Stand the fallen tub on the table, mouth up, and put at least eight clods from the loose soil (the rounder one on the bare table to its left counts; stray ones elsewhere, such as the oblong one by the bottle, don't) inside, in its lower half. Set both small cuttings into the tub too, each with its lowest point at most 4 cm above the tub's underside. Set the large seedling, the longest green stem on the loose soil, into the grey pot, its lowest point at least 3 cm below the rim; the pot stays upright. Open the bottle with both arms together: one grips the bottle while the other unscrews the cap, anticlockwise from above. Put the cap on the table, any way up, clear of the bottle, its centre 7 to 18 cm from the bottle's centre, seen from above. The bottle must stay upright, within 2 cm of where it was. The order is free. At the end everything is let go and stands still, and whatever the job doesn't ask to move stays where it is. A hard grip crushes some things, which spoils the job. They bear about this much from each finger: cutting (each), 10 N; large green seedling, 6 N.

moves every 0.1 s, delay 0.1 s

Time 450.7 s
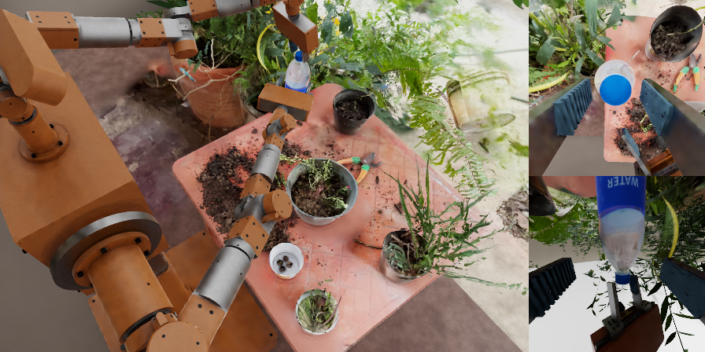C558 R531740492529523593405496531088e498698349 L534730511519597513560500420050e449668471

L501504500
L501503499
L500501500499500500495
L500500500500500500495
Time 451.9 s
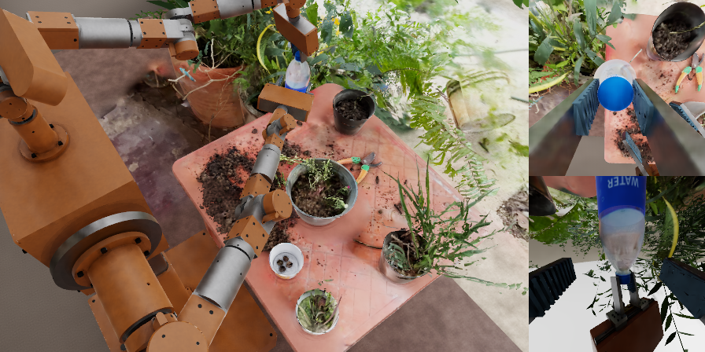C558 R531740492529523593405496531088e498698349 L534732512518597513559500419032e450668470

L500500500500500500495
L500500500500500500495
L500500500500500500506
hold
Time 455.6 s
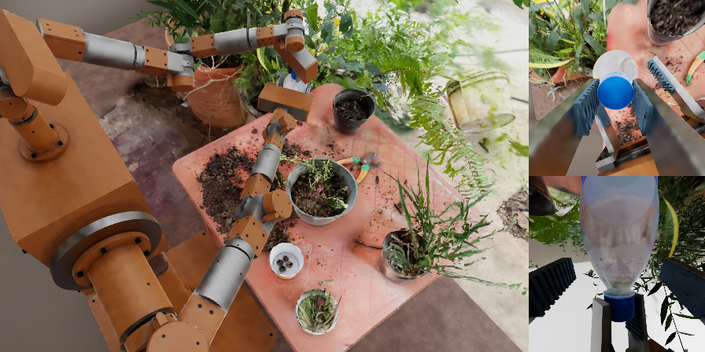C558 R531740492529523593405496531088e498698349 L530733491509594532559520422031e449687460

L499501496
L499502496501500501500
L499501496
L499501495
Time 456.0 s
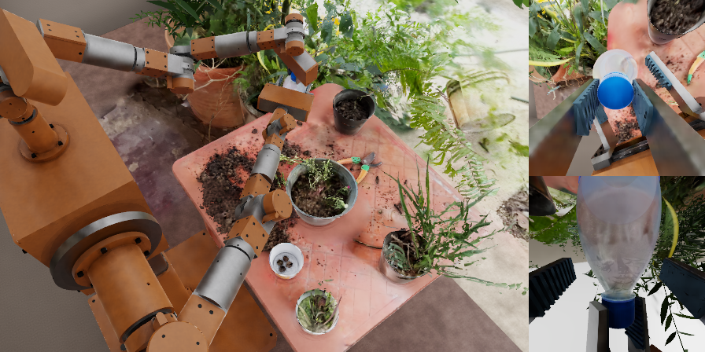C558 R531740492529523593405496531088e498698349 L530733490509594533560522423031e449688459

L499501497501500500500
L500502497
L500502497
hold
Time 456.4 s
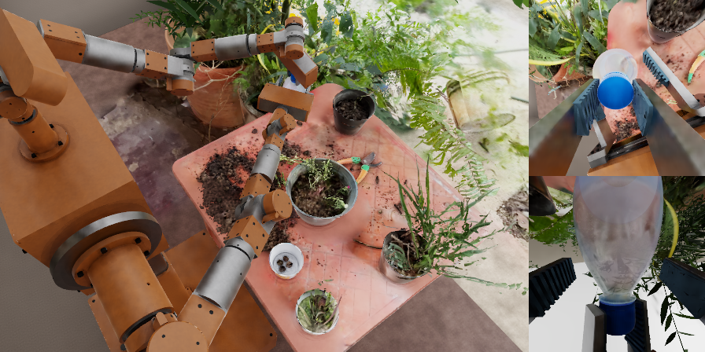C558 R531740492529523593405496531088e498698349 L529733488509594534560523423031e449689458

Le502502495
Le502501495
hold
hold
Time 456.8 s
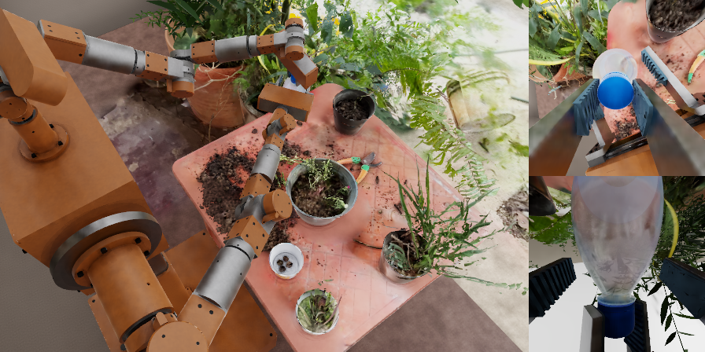C558 R531740492529523593405496531088e498698349 L529734488509594534560523423031e449689457

hold
hold
hold
hold
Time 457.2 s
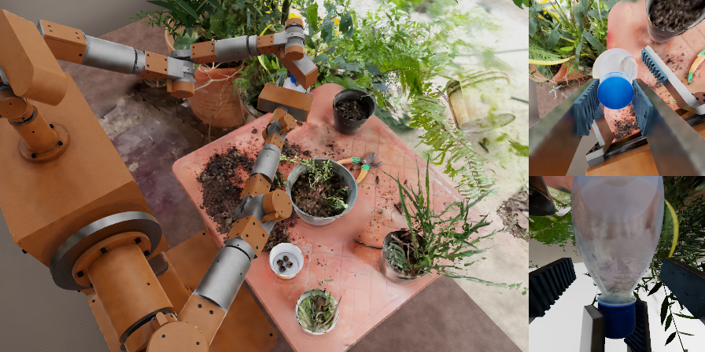C558 R531740492529523593405496531088e498698349 L529734488509593535560523423031e449689457

hold
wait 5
R500500500500500500492
R500500500500500501492
hold
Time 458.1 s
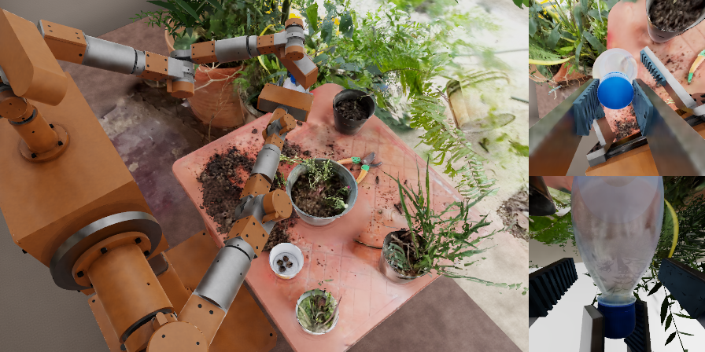C558 R531740492529523593405495531083e498698349 L529734488509593535560523423031e449689457

hold
hold
hold
R500500500500500500492
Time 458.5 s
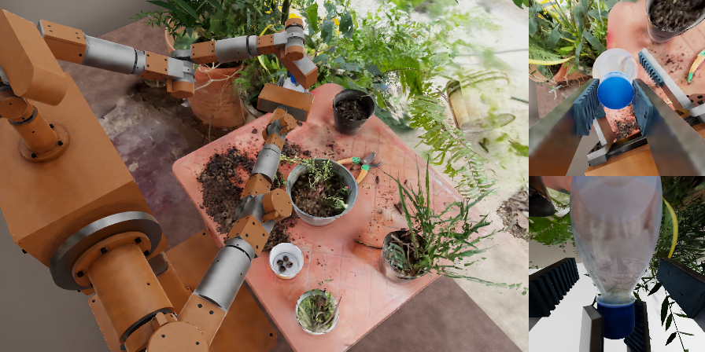C558 R530740492529523593405495531081e498698349 L529734488509593535560523423031e449689457

R500500500500500500492
R500500500500500500484
R500500500500500500484
R500500500500500500484
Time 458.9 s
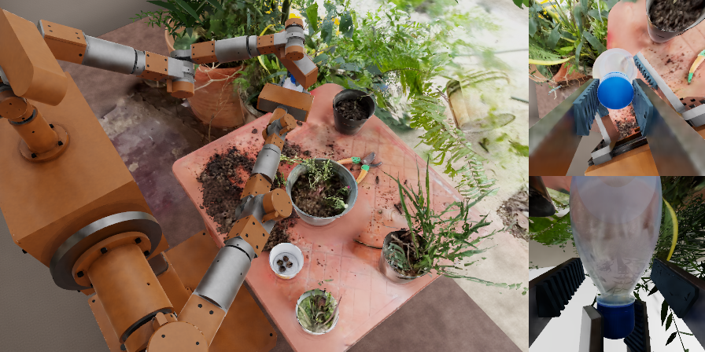C558 R531740492529523593405495531063e498698349 L529734488508593535560523423031e449689457

R500500500500500500484
R500500500500500500484
R500500500500500500484
R500500500500500500492
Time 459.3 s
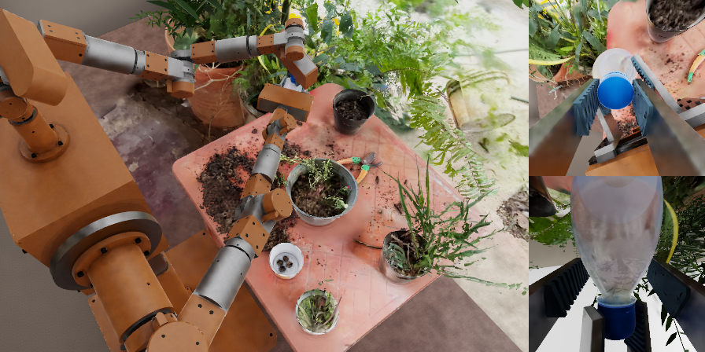C558 R531741492529523593405495531061e498698349 L529734488508593535559523423031e449690457

R500500500500500500492
R500500500500500500492
hold
hold
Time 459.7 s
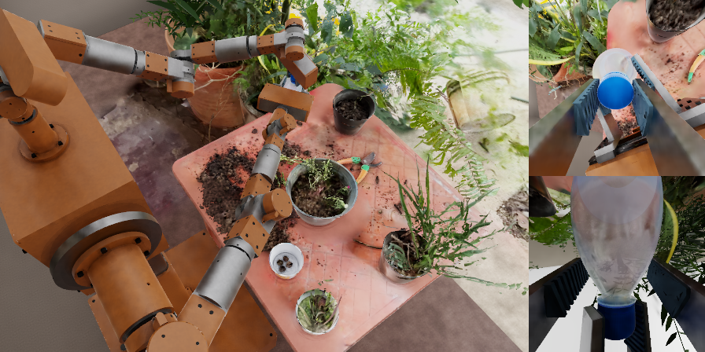C558 R531741492529523593405495531061e498698349 L529734488508593535559523423031e450690457

hold
L499499500500500500490
L500498499
L500498500499480493490
L500499500497460486490
L500500498496455484490
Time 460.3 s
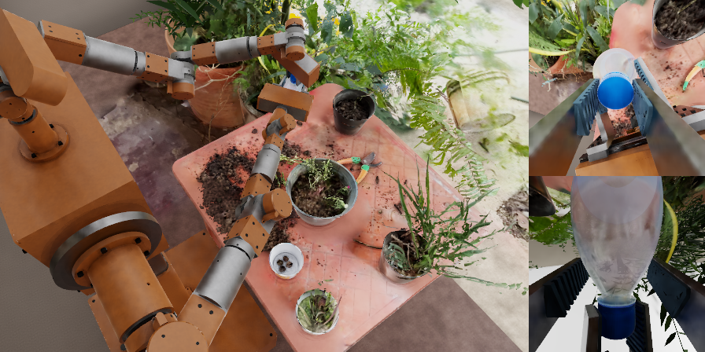C558 R530741492529523593405496531061e498698349 L529734488508593535582514444031e450690455

L500500498496456484490
L500500499496456483490
L500500499496455484490
L500501498496455484490
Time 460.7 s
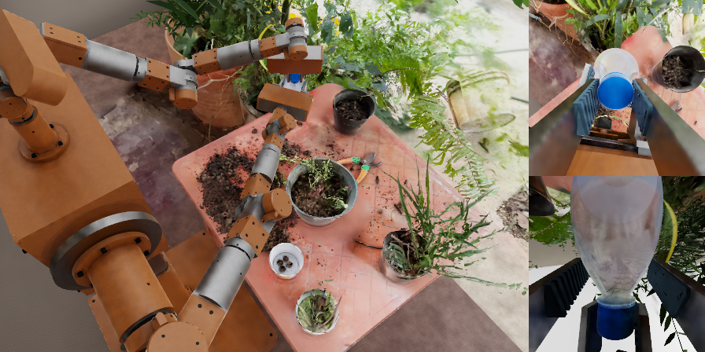C558 R530741492529523593405496531061e498698350 L529733488508593535600491500031e452692449

L500500498496456484490
L500500499496456484490
L500500499496455483490
L500501498496455483490
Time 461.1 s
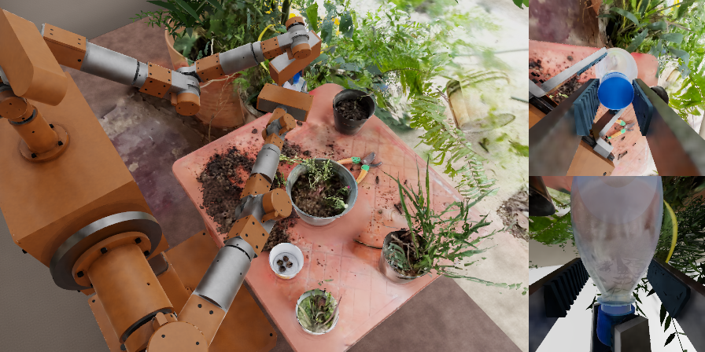C558 R530741492529523593405496531061e498698350 L530732487508593535572470562031e454692442

L500502498496455484490
L500499498498475491490
L499496497499495498490
L499492496
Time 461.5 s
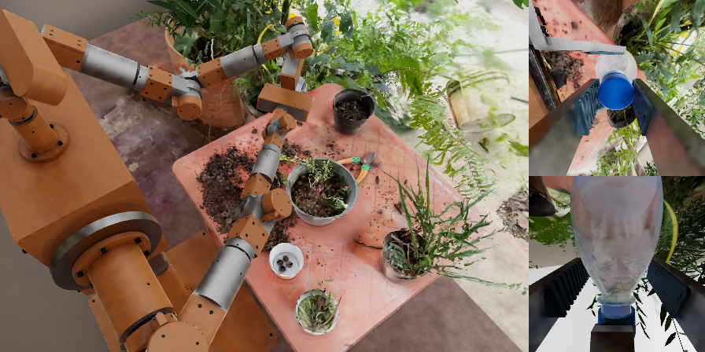C558 R530741492529523593405496531061e498698350 L530732488508593535529464589031e455692437

L499488495
L499491497
L499491497
L499488496
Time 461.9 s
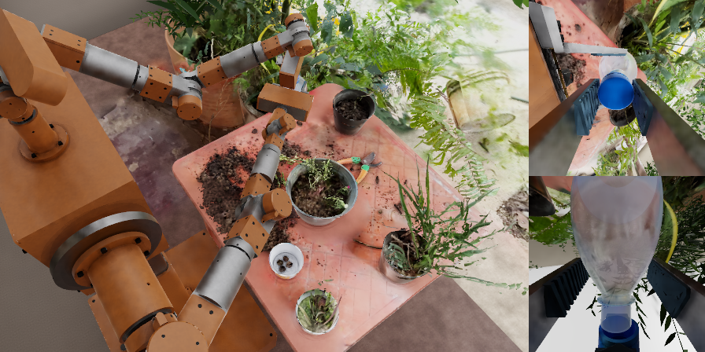C558 R530740492529523593405496531061e498698350 L528729486507594534529465589031e456691436

L500491496
L500495499
hold
hold
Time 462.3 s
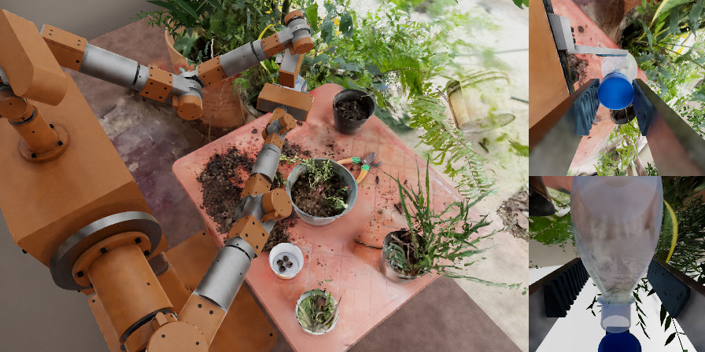C558 R530741492529523593405496531061e498698350 L528727485507594534529465589031e456691437

hold
L498498512503503500490e497503509
L492495540508511501490e486511532
L483493565514519505490e473517556
L476495571518524508490e463519566
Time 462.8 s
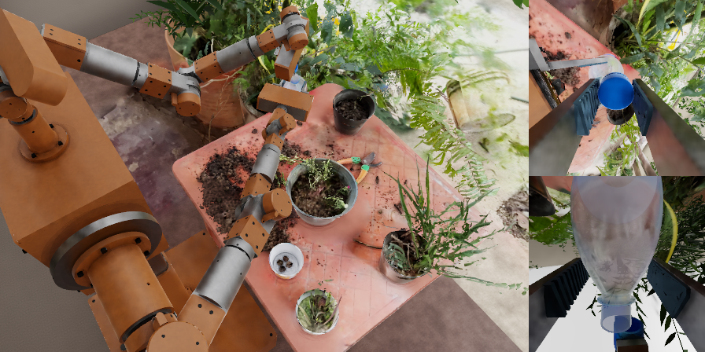C558 R530740492529523593405496531061e498698350 L525724499511590543544457579031e450694447

L475499558517525510490e461516559
L480503536511517509490e471510539
L490502514504506504490e488503516
L498500502
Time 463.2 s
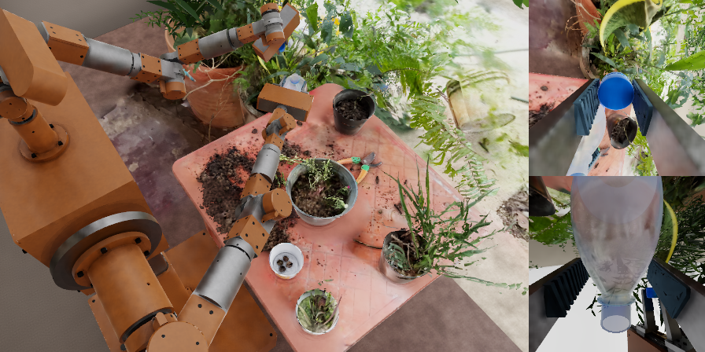C558 R530740492529523593405496531061e498698350 L518724515514583554566452557031e439699465

hold
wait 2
L498521498496499500490e497506498
L491573491484496500490e489521493
L477627477471490501490e479536486
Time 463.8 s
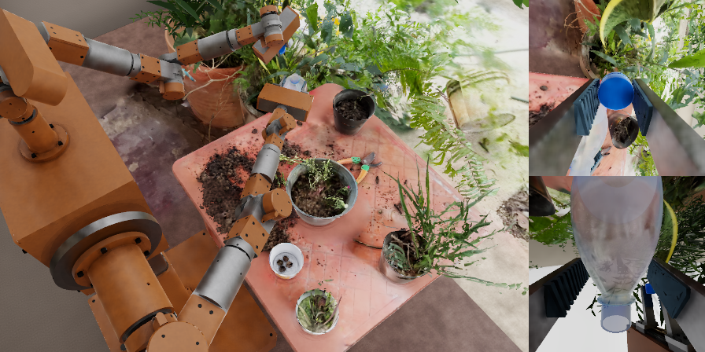C558 R530740492529523593405496531061e498698350 L518737513515588545565457562031e436703463

L463649462466485501490e473542482
L458634455469484500490e472539482
L467588465479488500490e480527486
L485535485492494501490e492510494
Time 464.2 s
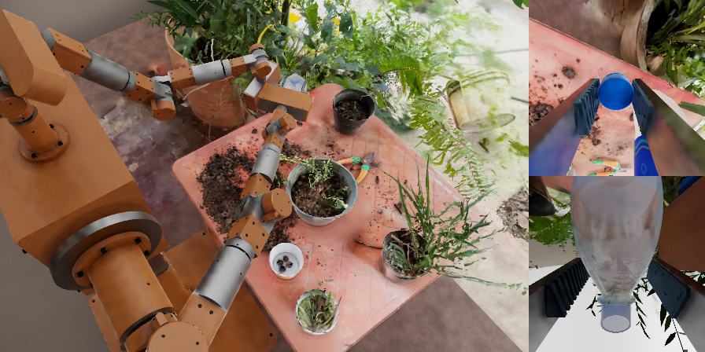C558 R530740492529523593405496531061e498698350 L505786499509599510551487585031e428716458

L497506498
hold
hold
hold
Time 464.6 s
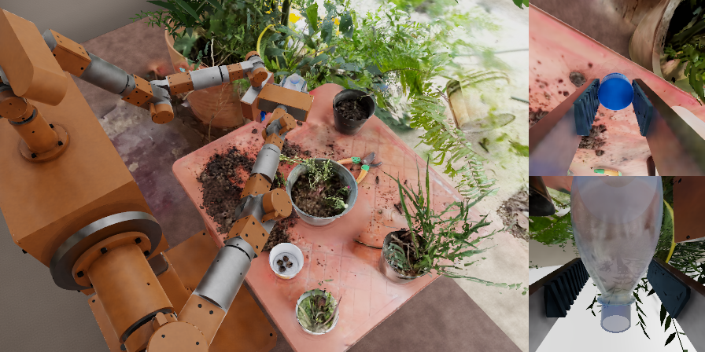C558 R530740492529523593405496531061e498698350 L502791497508600506548491587031e426718457

L501506499
L500512500
L499509500
L500507500
L500510500
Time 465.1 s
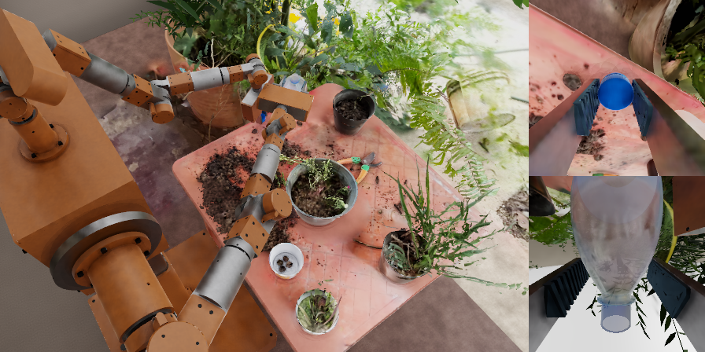C558 R530740492529523593405496531061e498698350 L503794497509599506548491587031e427718457

L499507499
hold
hold
hold
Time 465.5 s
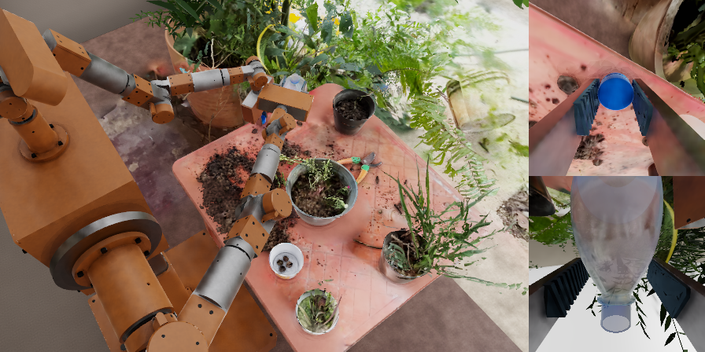C558 R530740492529523593405496531061e498698350 L503796497509599506548491587031e427718457

hold
L500502501497501498490
L501503501495501496490
L500503502497500498490
L499503501
L500502500500500500514
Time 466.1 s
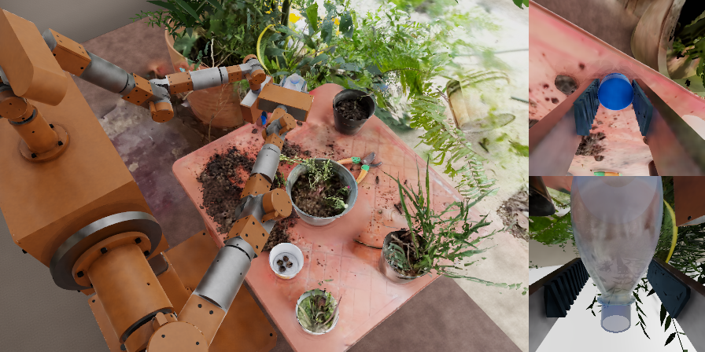C558 R530740492529523593405496531061e498698350 L502798497511599501549493587031e426718458

L500500500500500499512
L500499500500500500506
hold
L499494500
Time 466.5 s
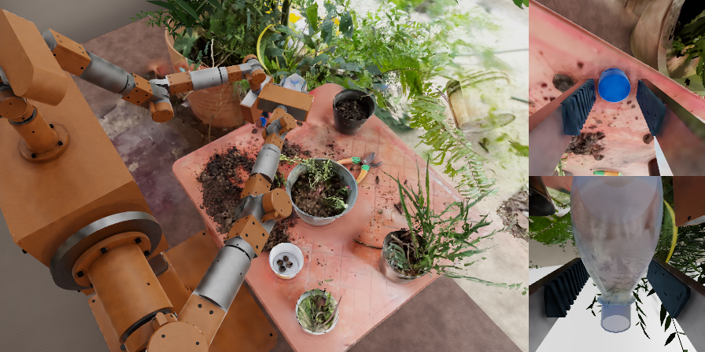C558 R530740492529523593405496531061e498698350 L503798497512599501549493587043e426718458

L499488500
L499490501
L499490501
L498487501
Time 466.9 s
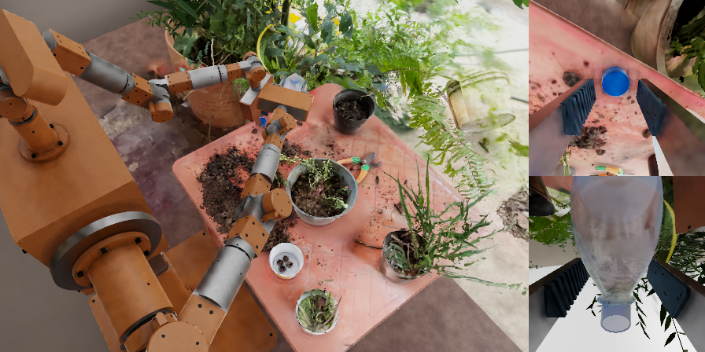C558 R530740492529523593405496531061e498698350 L503793497512599501549493587043e425718458

L498486501
L498486501
L499490501
L500497501
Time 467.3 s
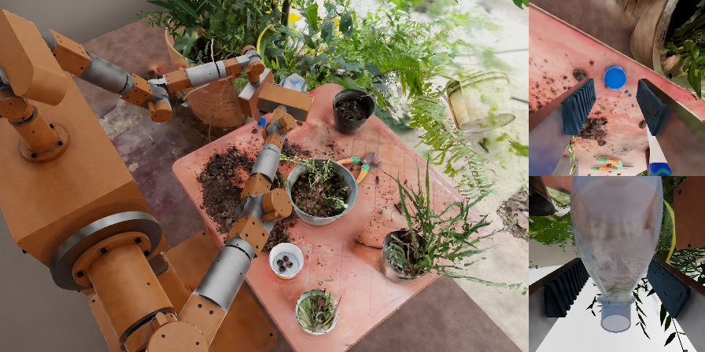C558 R530740492529523593405496531061e498698350 L502788498512599502549493587043e425718458

hold
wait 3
L501494500501502499500e500500499
L506480500503507499500e502499499
L510462501506514499500e506496498
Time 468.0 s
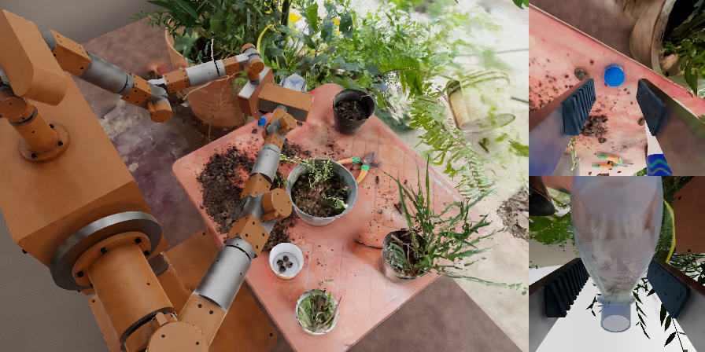C558 R530740492529523593405496531061e498698350 L502785498512599502552492585043e425718458

L512446501509520498500e508495497
L512434499510523498500e510494496
L508427498512524498500e511493496
L503425496513524498500e511493495
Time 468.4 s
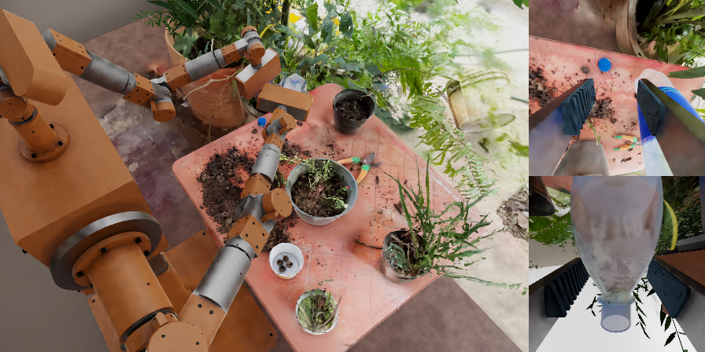C558 R530740492529523593405496531061e498698350 L506758498517598513577479561043e429716457

L497429494512522499500e511493495
L493436494511519499500e511493496
L491446494509516499500e509494496
L491460494507512499500e507495497
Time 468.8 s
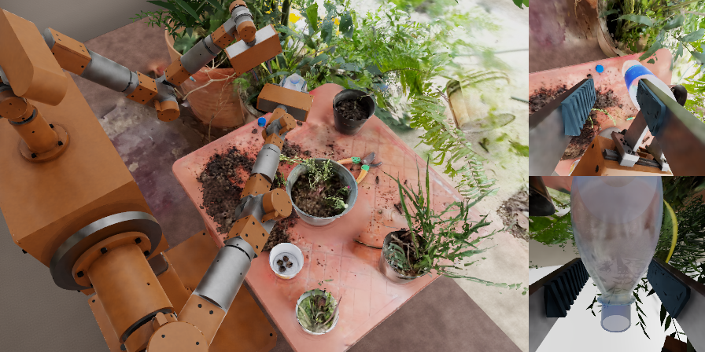C558 R530740492529523593405496531061e498698350 L502731495522595523590471532043e432713455

L494476496504506499500e504497498
L498491498e501499499
hold
hold
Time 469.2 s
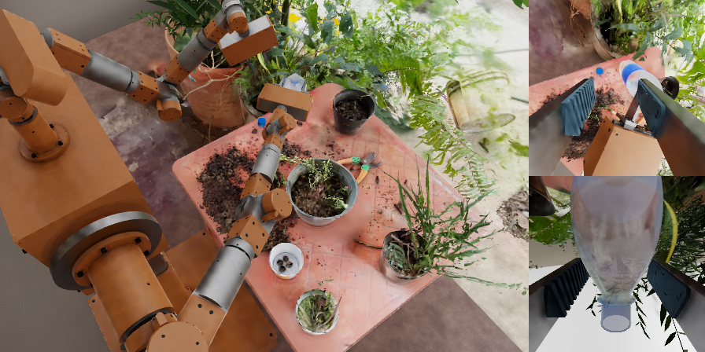C558 R530740492529523593405496531061e498698350 L501725494525594525591469526043e434712455

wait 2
L502500500501502501500e500500500
L506500498503507502500e501499500
L511500496506513504500e502498500
L516500494508518505500e504496501
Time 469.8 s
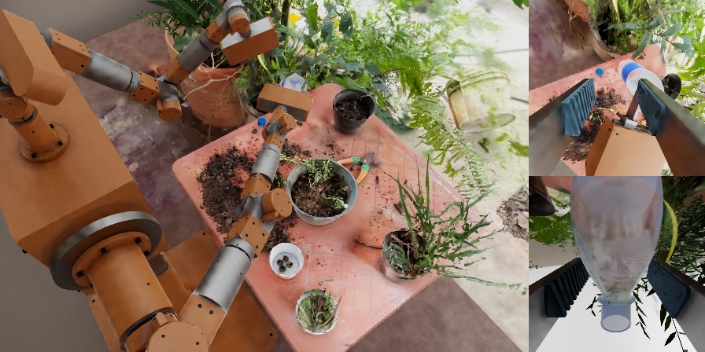C558 R530740492529523593405496531061e498698350 L503725494524593527595471515043e435711455

L520500492510522507500e505494501
L522501491512526509500e507493500
L524501490513528510500e508492500
L524501490513529510500e508492500
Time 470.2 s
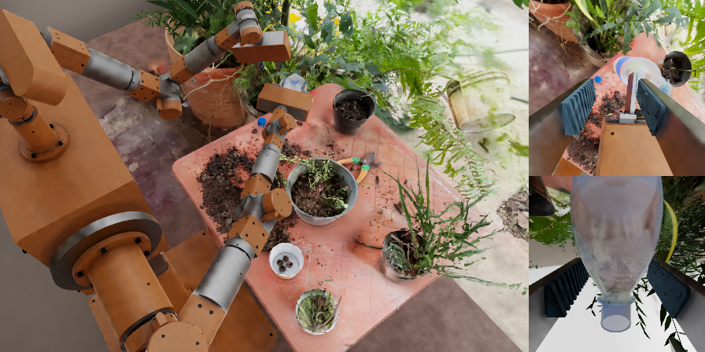C558 R530740492529523593405496531061e498698350 L513726490524591533595485474043e437709455

L524501490513529511500e508491500
L522502490513527512500e508491500
L520502491513525511500e507492500
L518502493512523510500e505494500
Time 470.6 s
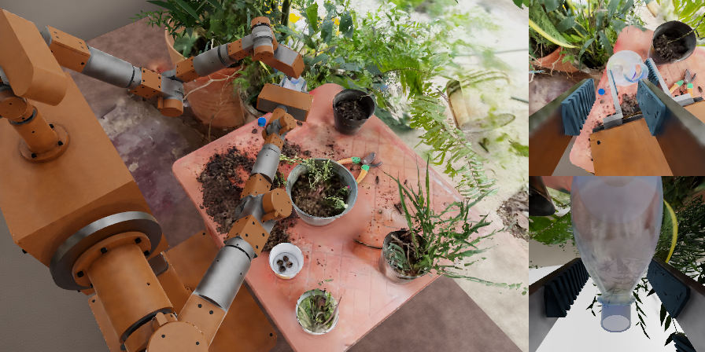C558 R530740492529523593405496531061e498698350 L522726486524588541577508437043e440706455

L514501494510519508500e504495500
L510500495507513506500e503496500
L506501498504507504500e502497500
L502500499502503501500e501499500
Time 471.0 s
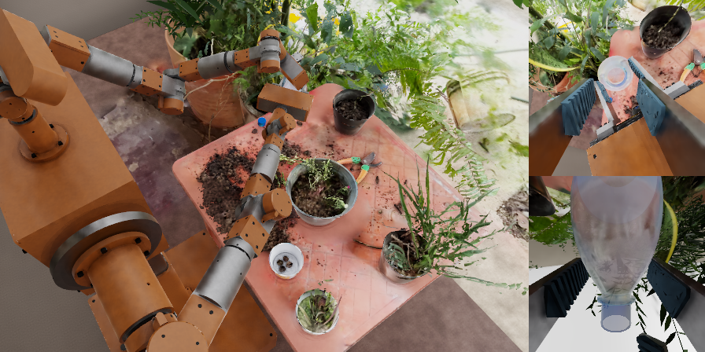C558 R530740492529523593405496531061e498698350 L527727484525586545561522424043e442704455

hold
hold
hold
hold
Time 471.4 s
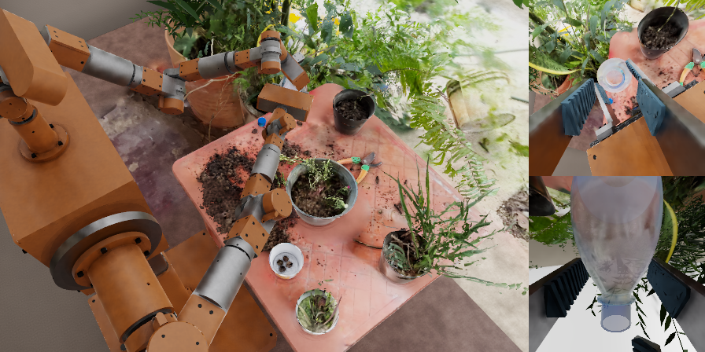C558 R530740492529523593405496531061e498698350 L527726484526585546560523423043e442704455

L503507505e500500501
L508521514e498501503
L507524516e497502503
L502513508e499501501
L500503502
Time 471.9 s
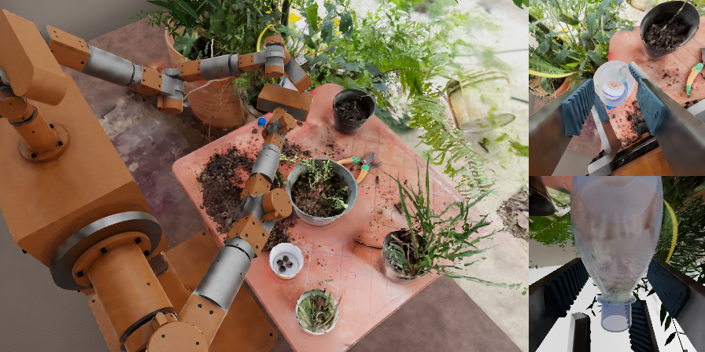C558 R530740492529523593405496531061e498698350 L530734488526585546560523423043e441704456

hold
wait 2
L500499500500500500495
L500500500500500500495
L500500500500500500490
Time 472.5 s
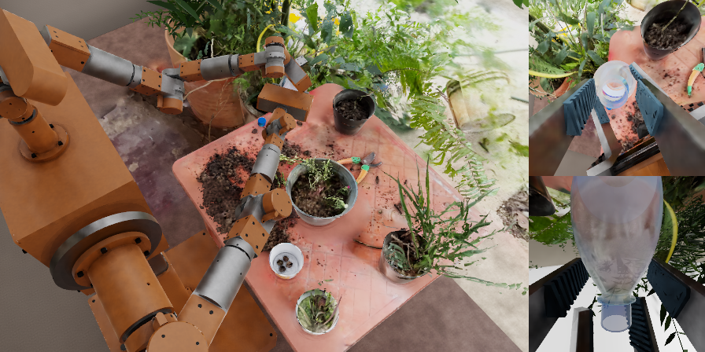C558 R530740492529523593405496531061e498698350 L530734488526585546560523423040e441704456

L500500500500500500490
L500500500500500500490
L500500500500500500490
L500500500500500500490
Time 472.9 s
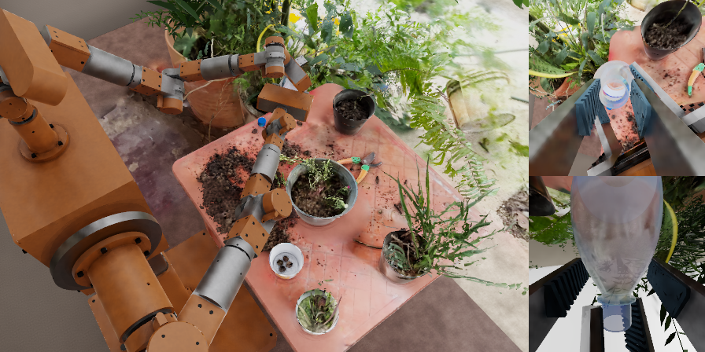C558 R530740492529523593405496531061e498698350 L530734489525585546560524424026e441704456

L500500499500500500490
L500500500500500500495
L500500500500500500495
L500500500500500500495
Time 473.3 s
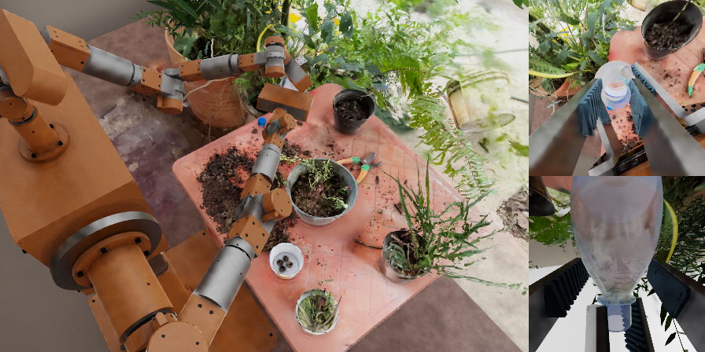C558 R530740492529523593405496531061e498698349 L530734489525585546560524424026e441704456

L500500500500500500505
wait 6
R500500500500500500528
R500500500500500500528
R500500500500500500520
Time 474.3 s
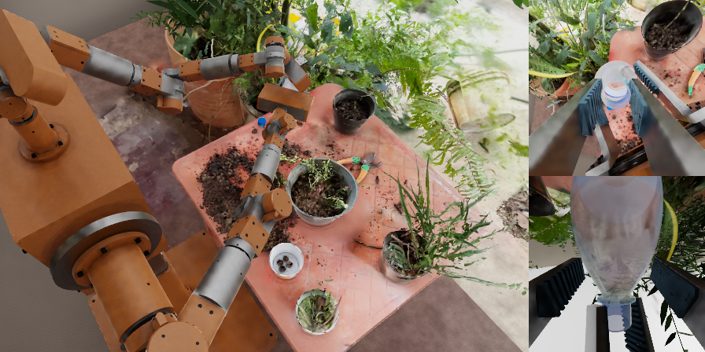C558 R530740492529523593405496531075e498698349 L530734489525585546560524424026e441704456

R500500500500500500507
hold
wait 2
L501500504498500501500
L502499508496500501500
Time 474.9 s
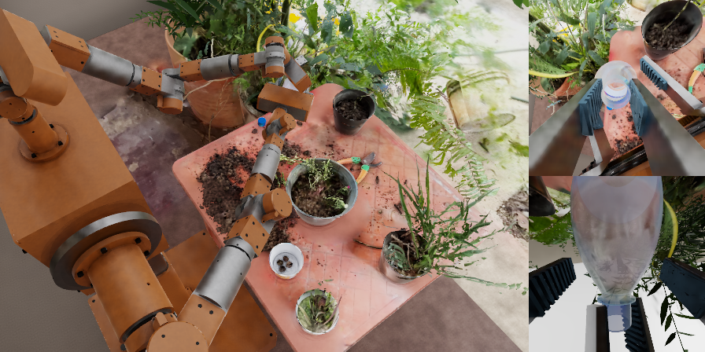C558 R530740492529523593405496531088e498698349 L530734489525586545559523423026e441704456

L502498510496500501500
L502498511496500501500
L502497512495500501500
L502497514495499501500
